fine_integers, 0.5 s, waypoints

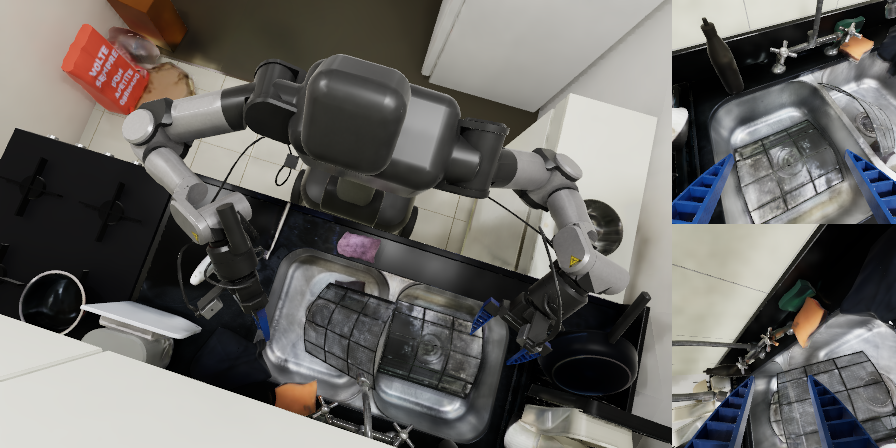R 465 -104 212, 72 46 -51, -20 -56 -80, 49. L 339 415 189, 75 -31 -58, -37 -93 2, 102. Camera 316 23 1099, -15 -5 -99, -30 95 0
46532,-10359,21230,-21099,6836,-7994,4904,33902,41470,18925,25937,-4887,13269,10217

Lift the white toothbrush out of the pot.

32218,-13014,9110,-28276,3617,-2932,4984,33902,41470,18925,25937,-4888,13269,10220
